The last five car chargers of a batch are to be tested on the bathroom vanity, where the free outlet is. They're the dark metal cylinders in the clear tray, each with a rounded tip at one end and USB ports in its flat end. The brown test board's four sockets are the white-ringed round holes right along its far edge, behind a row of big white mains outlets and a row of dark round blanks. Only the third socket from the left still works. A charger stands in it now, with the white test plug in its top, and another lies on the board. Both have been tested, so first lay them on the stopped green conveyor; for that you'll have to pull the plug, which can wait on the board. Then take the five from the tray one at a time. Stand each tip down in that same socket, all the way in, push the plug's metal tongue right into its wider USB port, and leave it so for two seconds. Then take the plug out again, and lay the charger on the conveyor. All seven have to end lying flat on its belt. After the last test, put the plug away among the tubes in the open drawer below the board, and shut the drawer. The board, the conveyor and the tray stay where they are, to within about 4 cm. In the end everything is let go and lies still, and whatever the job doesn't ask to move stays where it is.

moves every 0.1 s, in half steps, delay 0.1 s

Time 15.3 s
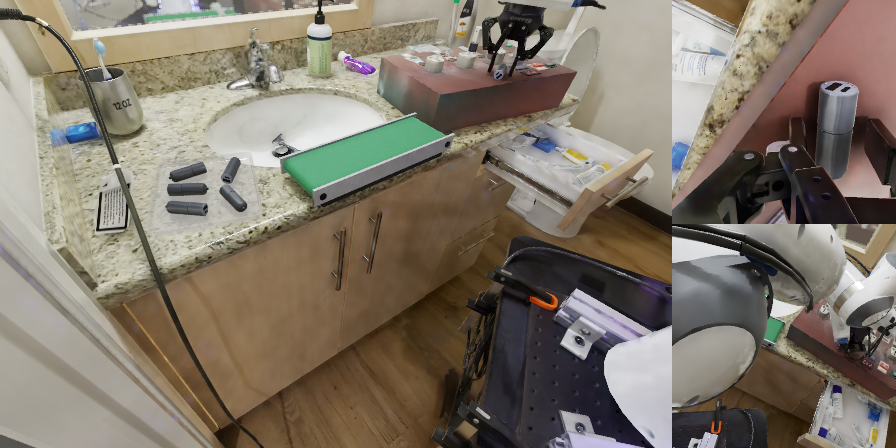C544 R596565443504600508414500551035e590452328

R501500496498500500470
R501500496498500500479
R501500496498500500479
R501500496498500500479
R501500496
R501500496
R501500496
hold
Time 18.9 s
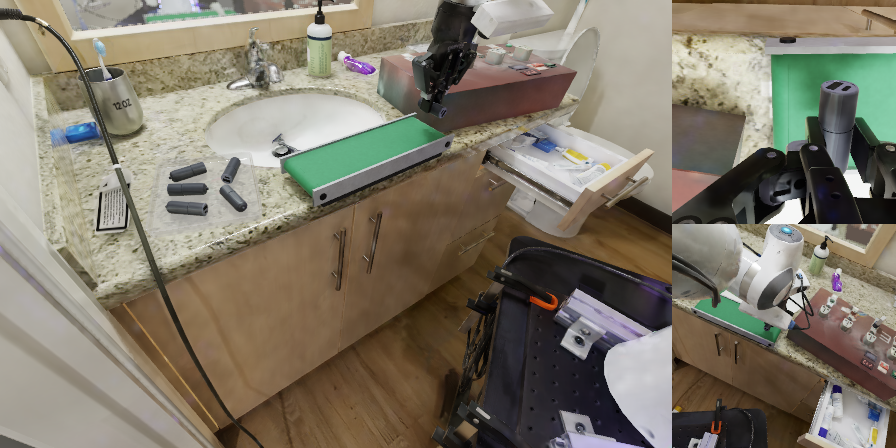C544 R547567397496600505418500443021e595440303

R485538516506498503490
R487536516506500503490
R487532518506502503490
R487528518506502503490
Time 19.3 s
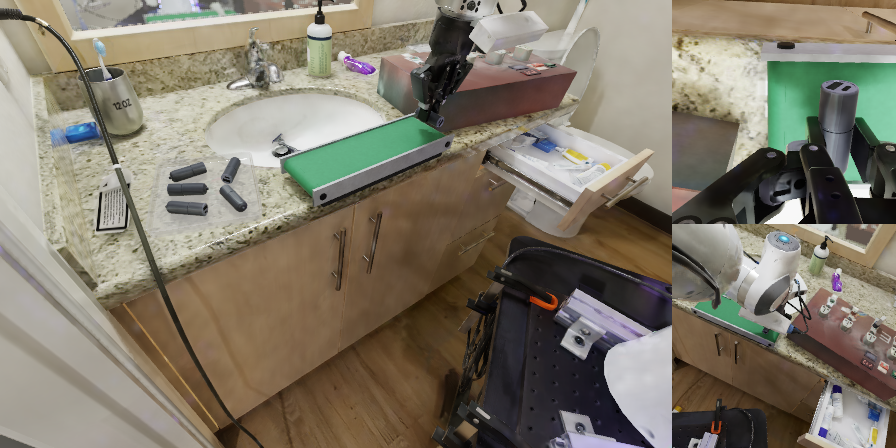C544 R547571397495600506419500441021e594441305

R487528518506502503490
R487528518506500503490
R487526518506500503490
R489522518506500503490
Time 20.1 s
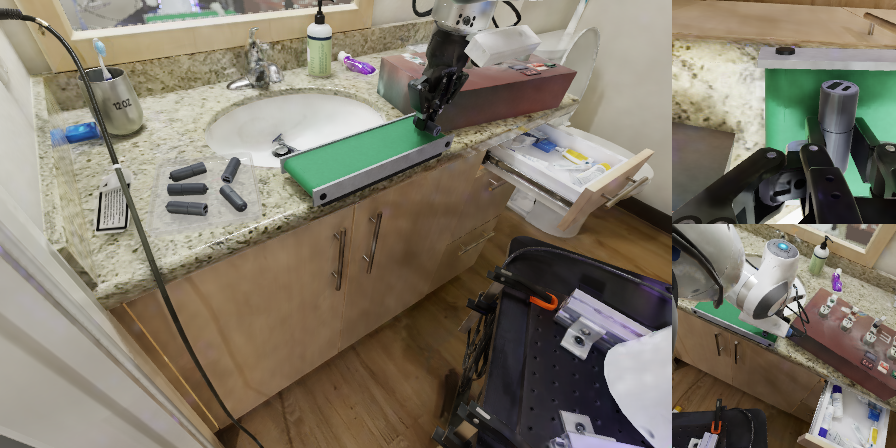C544 R547576397495600505419499441021e591442307

R489508518506502503490
R492508515
R492508511
R497504508
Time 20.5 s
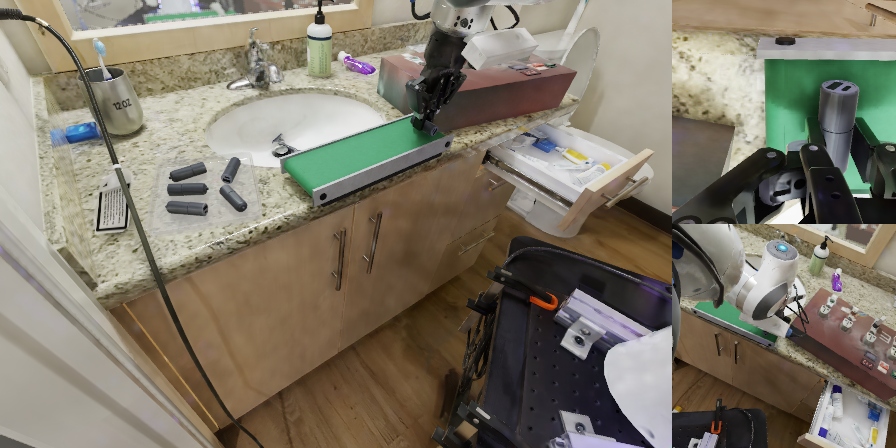C544 R546576398494600507419499442021e591442308

R499500506
R501496506
R501496506
R500496502
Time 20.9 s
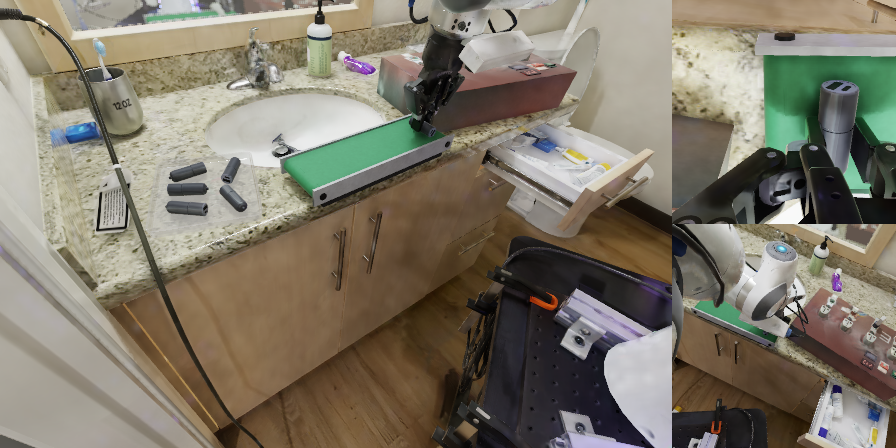C544 R545577399494599508419500442021e590443308

hold
hold
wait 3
R502500498500500498514
R502500498500500498510
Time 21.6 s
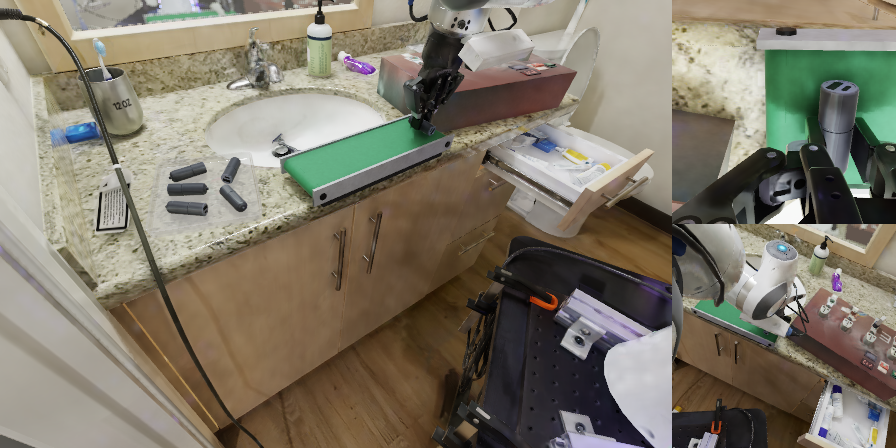C544 R545576399494599508419500442021e590443308

R502500498500500498510
hold
hold
hold
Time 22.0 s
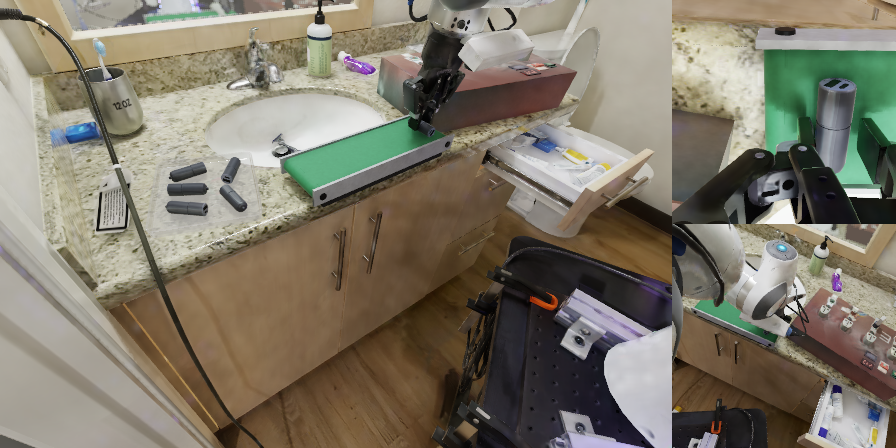C544 R545576399494599508419500442031e590443308

hold
hold
hold
hold
hold
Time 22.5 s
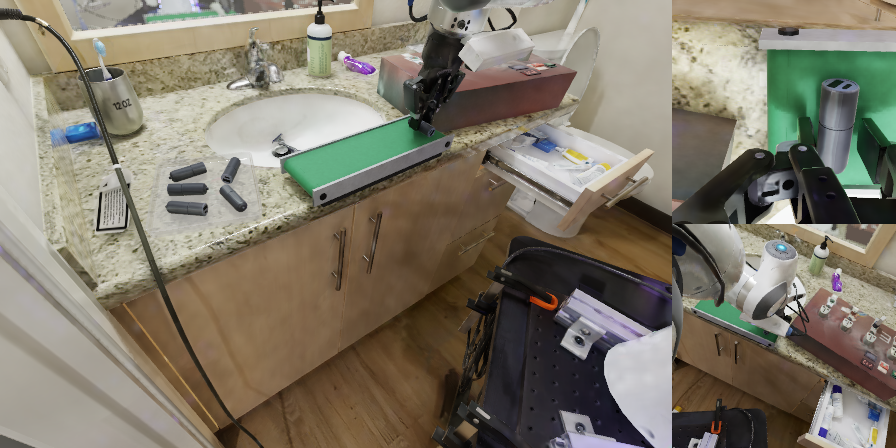C544 R545576400494599509419501441031e590443308

R501480496
R503458494
R504434499502508502500
R505414505503516505500
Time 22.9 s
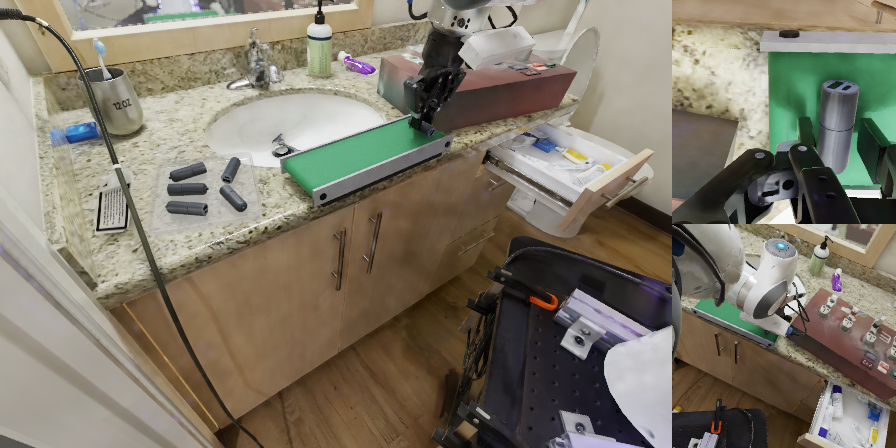C544 R546575399496600508418501442031e591442308

R510406516509528508500
R515404523511538508500
R521414536513544508524
R527422545513546508524
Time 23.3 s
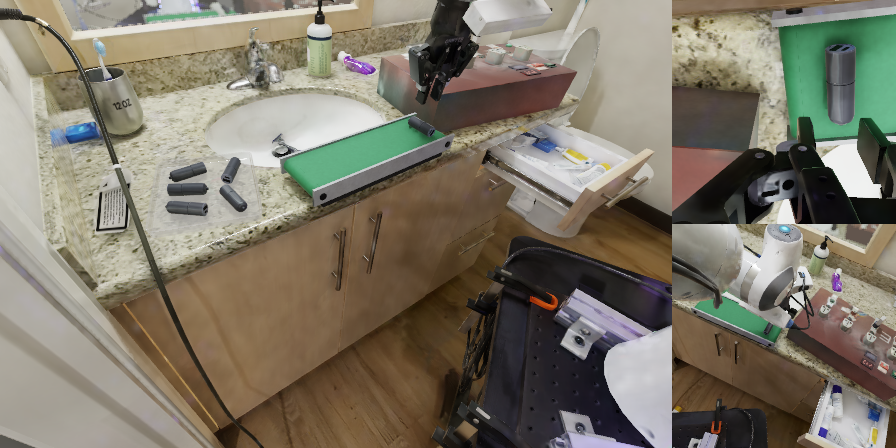C544 R547563403495599514411502455032e596440303

R531434558515548507522
R536440567515548507513
R537448573515550505500
R536454577515550505500
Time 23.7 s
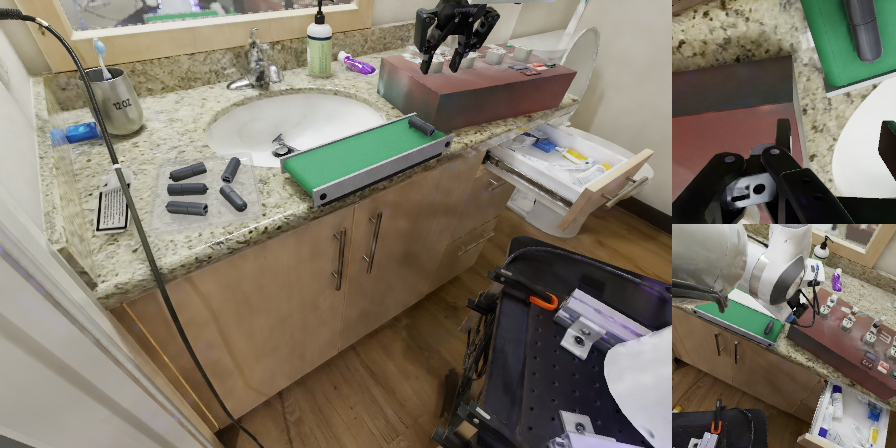C544 R551554411497597522402501479055e599439301

R536460581516548503500
R535466587516548501500
R536472591516548499500
R535478595514550498500
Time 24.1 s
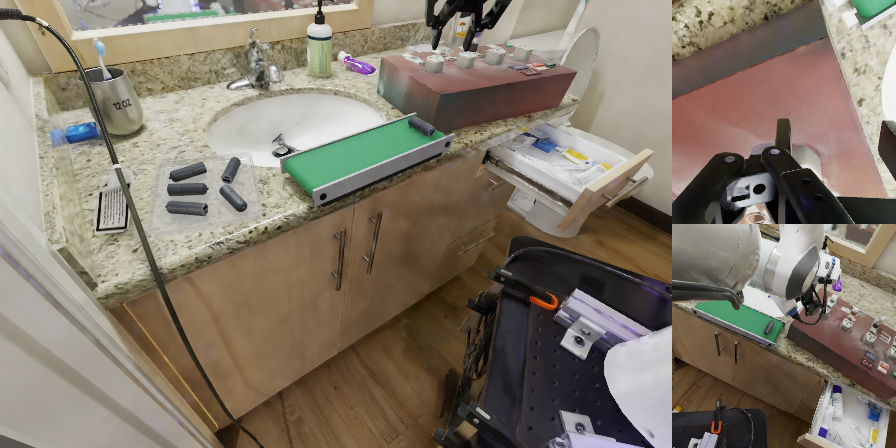C544 R557547422502595531400501504055e599440302

R535482595515550496500
R535484597515550496500
R535486597515548494500
R535488597513548494500
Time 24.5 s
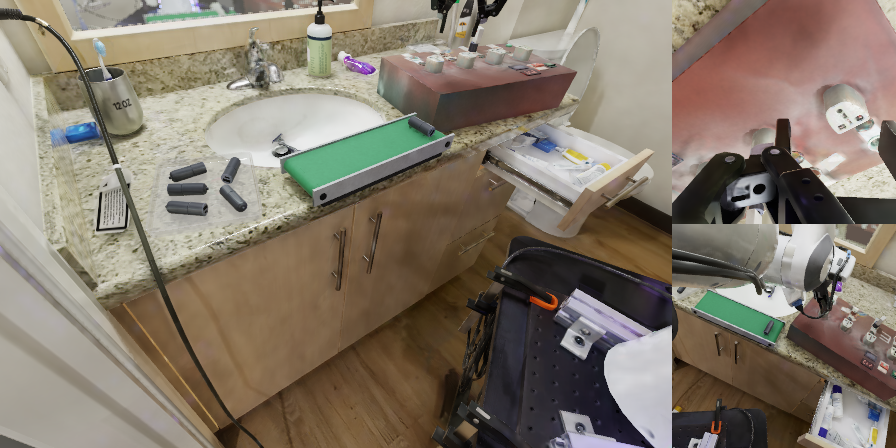C544 R563543434512592537405500530055e596441307

R535490599513548492500
R534492601512548490500
R534496601512548490500
R532498602512548490500
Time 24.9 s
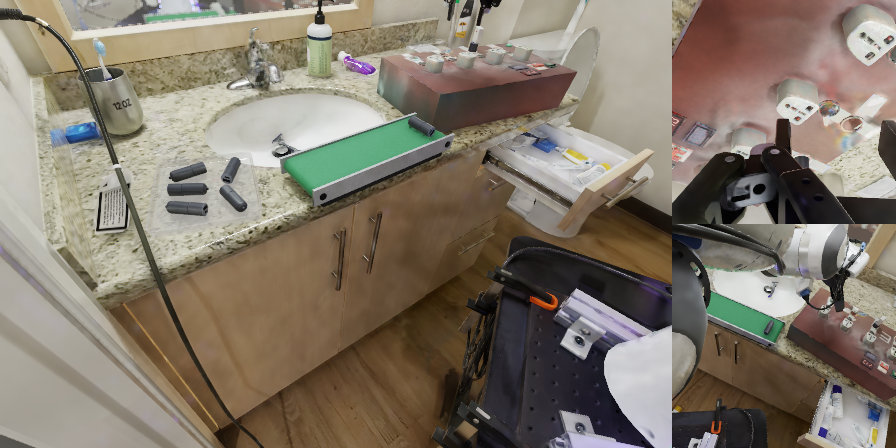C544 R570541446524589538415500553055e590445315

R530502602512548488500
R530504602512548488500
R528510602510548485500
R528514602508548485500
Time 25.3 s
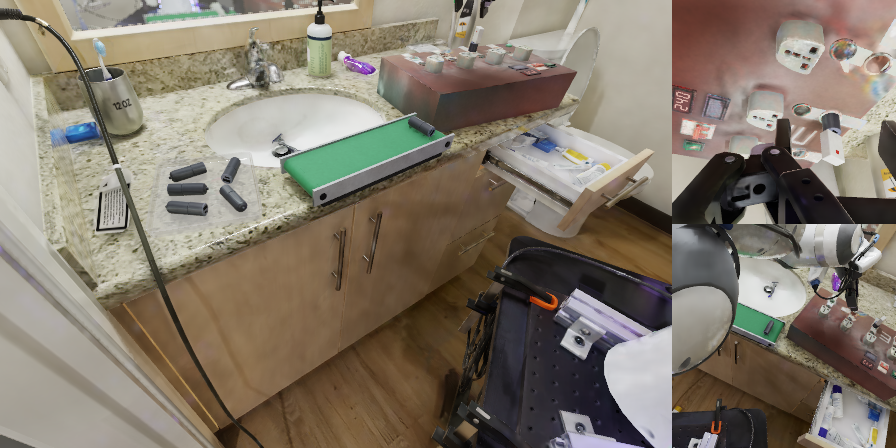C544 R576540459538585535432500573055e583452324

R514516579506534489500
R508524574505532493500
R510530566503530494500
R512530563503530496500
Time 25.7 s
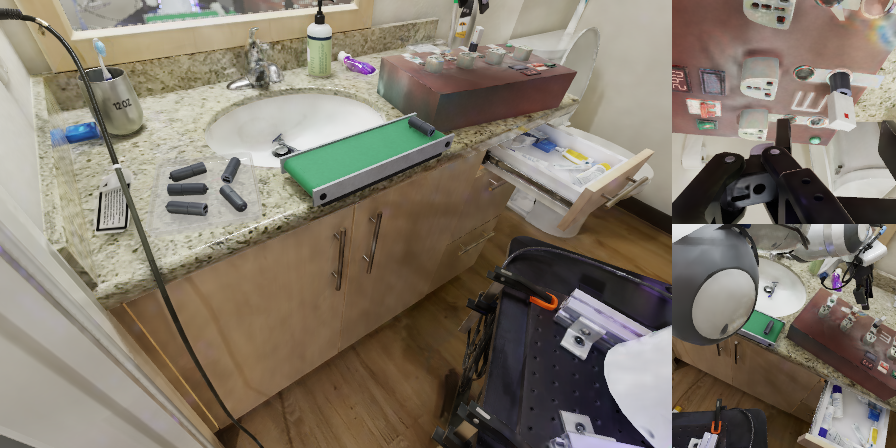C544 R581540468552580531448501586055e575462334

R506528550500520500500
R503534543500516500500
R502534537500516502500
R501534533498514502500
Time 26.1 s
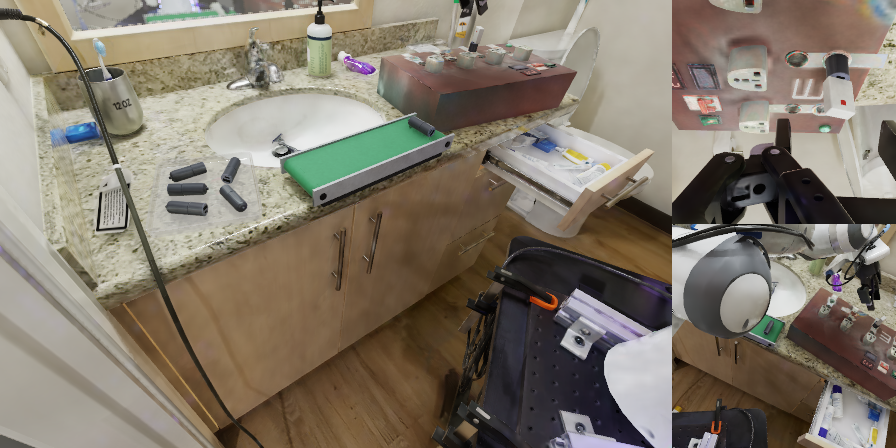C544 R583541474558577526459500591055e572471341

R499534528498514502500
R499536528498512502500
R500536526497510504500
R500536526497510504500
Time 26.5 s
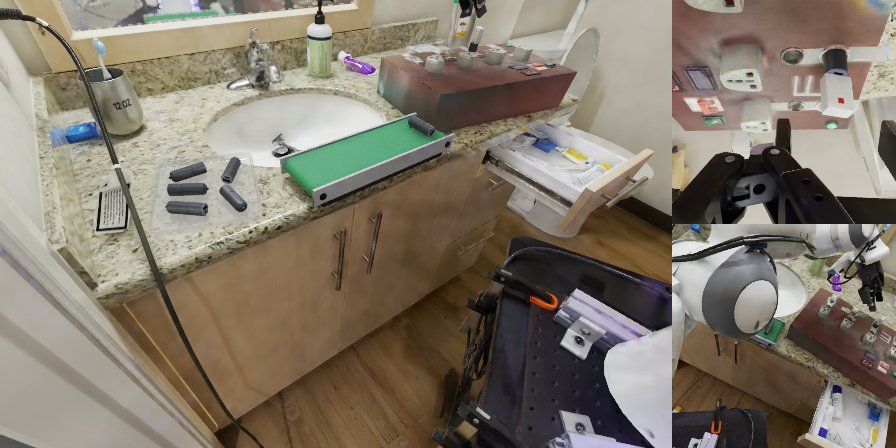C544 R585543477562575522466500594055e571477346

R500534522497510506500
R499530520497506506500
R495528515497502508500
R494526511497500508500
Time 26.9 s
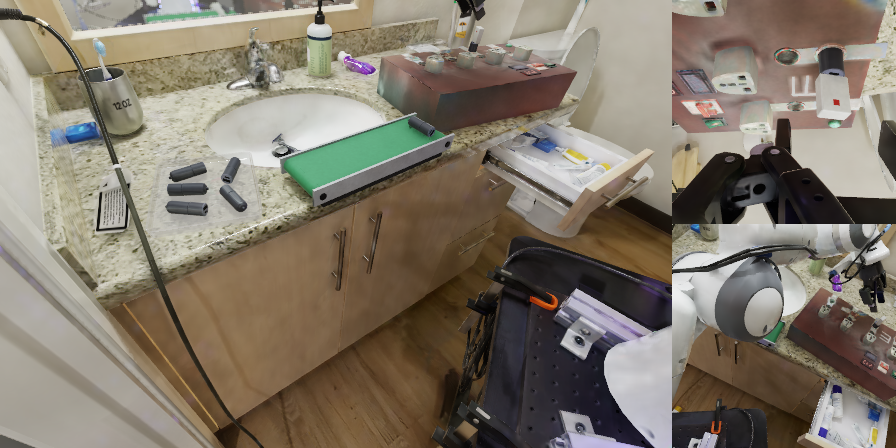C544 R586545479564574520470500595055e571483349

R493524507497500508500
R493522505495500507500
R495524503494500509500
R497520504495498507500
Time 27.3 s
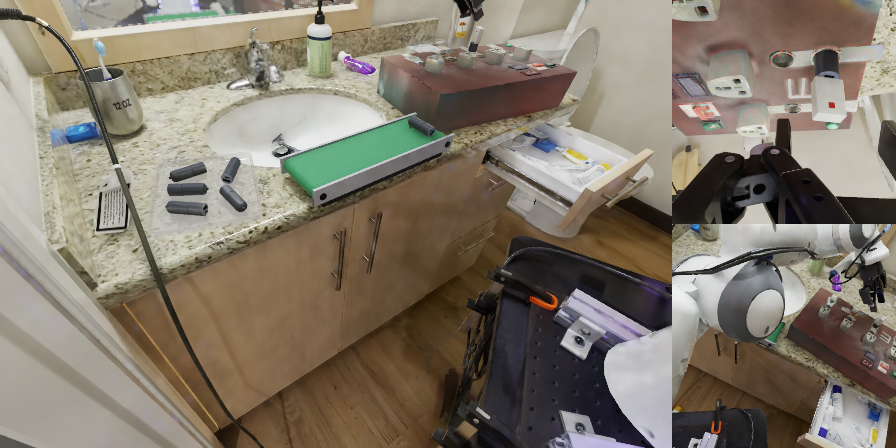C544 R585546480563575520471499596055e571484350

R499516504495498505500
R497508504
R496502501
R496500499
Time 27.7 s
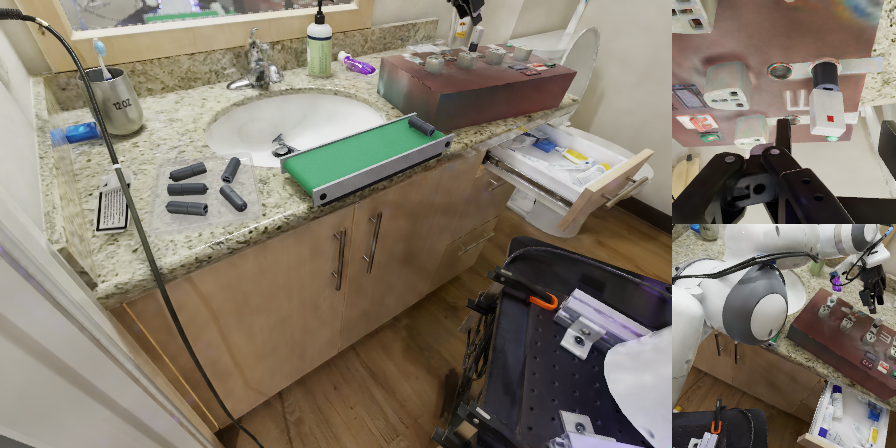C544 R585548480562576519471500596055e572486351

R496498497
R499498496
hold
hold
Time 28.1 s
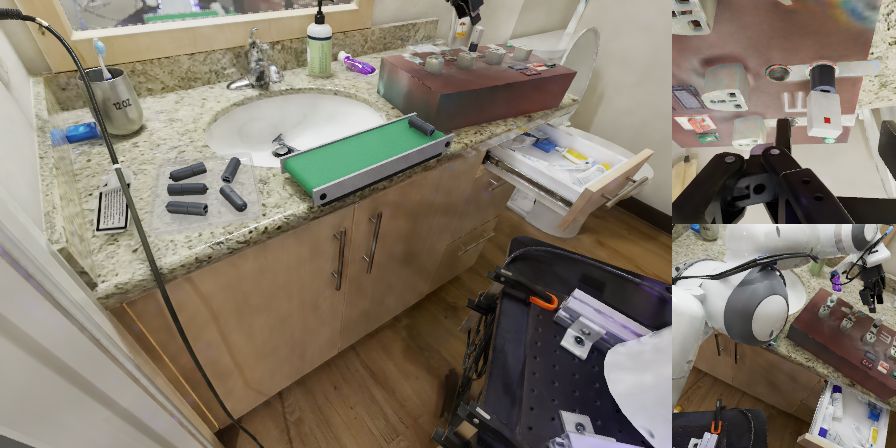C544 R585548481561577519470500596055e572486352

hold
R514514502500500500487
R523526508500500500487
R525528508500500500489
R525532510
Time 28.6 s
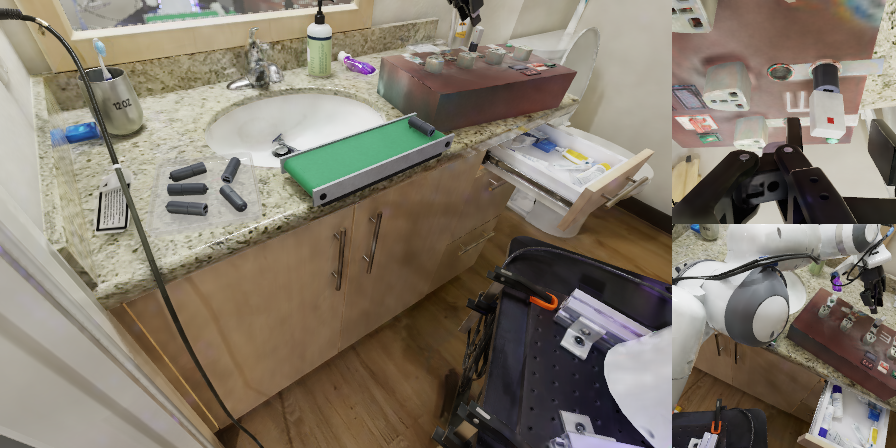C544 R586549480562577518471501596043e572487352

R520532513
R516530515
R510524514
R508522513
